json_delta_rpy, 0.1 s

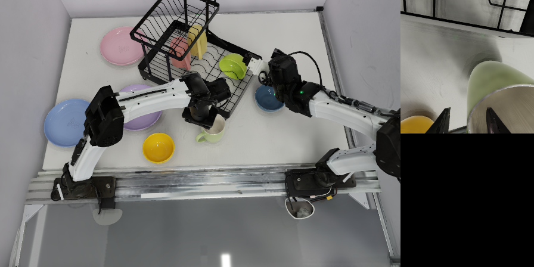R 353 -245 225, 93 -4 -37, -34 30 -89, 49. L 196 -3 94, 8 -5 -100, -41 -91 1, 43. Camera -240 3 1009, 40 0 -92, -4 -100 -2

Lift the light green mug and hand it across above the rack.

{"left": {"position": {"x": 0.1, "y": 0.0, "z": 0.4}, "rotation": {"roll": 0.1, "pitch": -0.1, "yaw": 0.0}, "grip": 0.26}}
